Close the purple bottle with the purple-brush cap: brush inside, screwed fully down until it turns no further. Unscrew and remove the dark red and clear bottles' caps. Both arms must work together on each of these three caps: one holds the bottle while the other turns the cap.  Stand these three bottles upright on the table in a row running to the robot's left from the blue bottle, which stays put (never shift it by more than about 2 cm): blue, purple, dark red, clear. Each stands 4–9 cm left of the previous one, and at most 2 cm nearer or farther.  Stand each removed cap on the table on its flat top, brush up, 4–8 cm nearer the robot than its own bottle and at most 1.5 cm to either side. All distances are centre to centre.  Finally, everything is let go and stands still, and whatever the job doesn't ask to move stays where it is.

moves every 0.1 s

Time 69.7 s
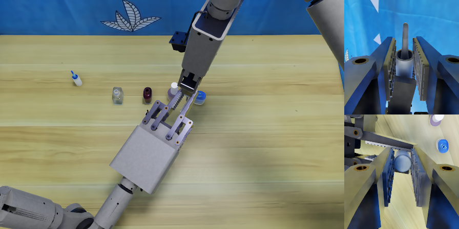C571 R511641312487599489543515589015e573584276 L511646313554483582417505556015e424604261

R501488502500500500520
R501476503500500500506
R515471508503500495500 L496503499490499487490e487516497
R529472511506499491500 L492506498481498475490e480526495
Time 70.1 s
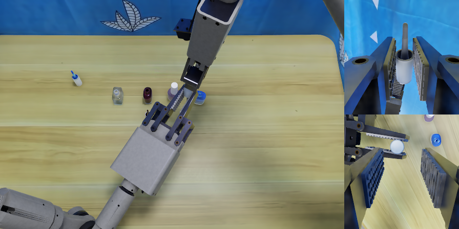C571 R513634313490599490544513589035e572578276 L511646312553483583418515555015e422606261

R528492509508500492500 L486511499475497466490
R522513506509500494500 L484511498472496460490
R513514502505500496500 L480512498472494458490
R505504500 L477513498473494457490
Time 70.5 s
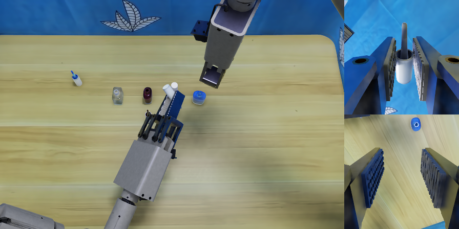C571 R522635315500600500544500590035e578579277 L504650312540490591443575533015e415618256

L473516499475492456490e477535480
L470517501476491455490e476535478
L466521503476489455490
L465522502478488455490
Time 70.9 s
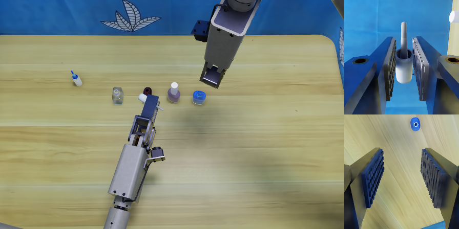C571 R523635315500600501544499590035e578579277 L493657311525502597506600497015e406631248

L464524503480487455490
L464527504481486455490
L465530504483484454490
L467532504484483454490
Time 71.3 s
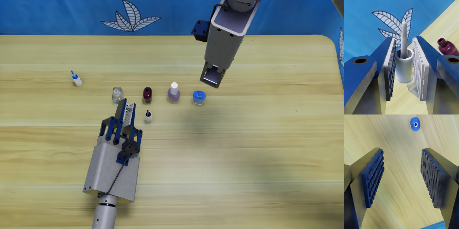C571 R523635315500600501544499590035e578579277 L478668313510516598572567482015e398641239

L473534503485482455490
L478535503487480455490
L487532501491485467490
L494528499494490479490
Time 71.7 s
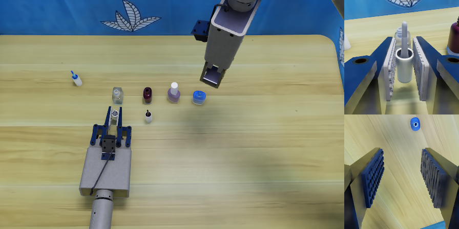C571 R523635315500600501544499590035e578579277 L469683314499531595600506499015e397648228

L498520499497495490490
L499514499
L500507500
Le501497505
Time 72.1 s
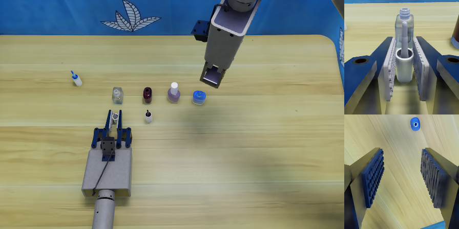C571 R523635315500600501544499590035e578579277 L468687314499532595600500501015e398649226

Le501497506
hold
hold
hold
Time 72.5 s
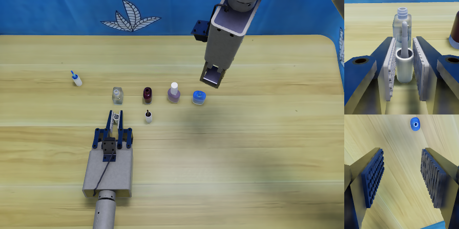C571 R523635315500600501544499590035e578579277 L469687314499532595600500501015e398648227

L500500500500500500517
L499500499500500500517
L500497491500500500515
L500494482500500500505e499500500
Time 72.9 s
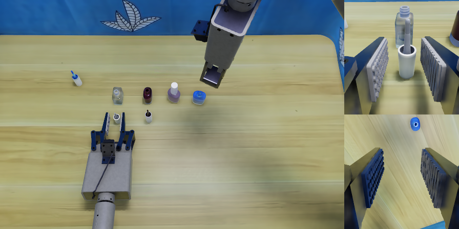C571 R523635315500600501544499590035e578579277 L468687311498533595600500502030e398649227

L500489472e498501498
L501484466
L502480469
L501478472
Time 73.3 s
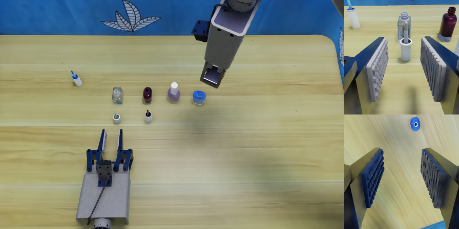C571 R523635315500600501544499590035e578579277 L468680299498533595600500502030e397650225

L501486485
L501497496
hold
hold
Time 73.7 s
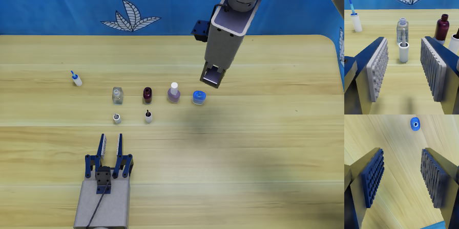C571 R523635315500600501544499590035e578579277 L469677296499532595600500501030e398650224

hold
hold
hold
hold
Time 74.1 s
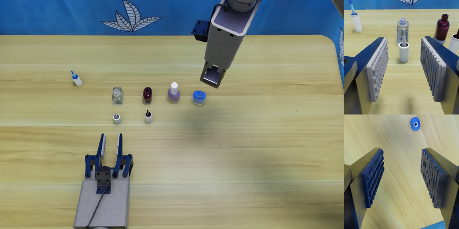C571 R523635315500600501544499590035e578579277 L469677296499532595600500501030e397650224

hold
hold
hold
hold
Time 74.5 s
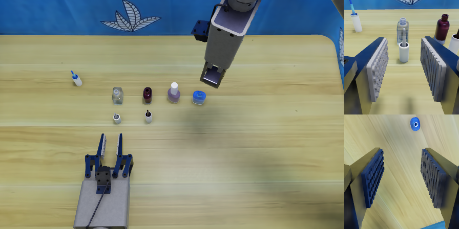C571 R523634315500600501544499590035e578579277 L469677296499532595600500501030e397650224

hold
hold
hold
hold
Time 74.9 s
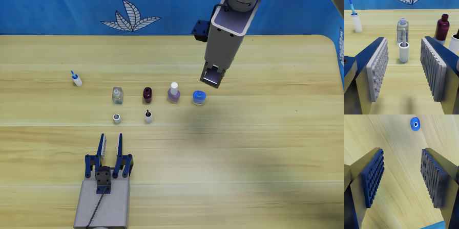C571 R523634315500600501544499590035e578579277 L469677296499532595600500501030e397650224

done
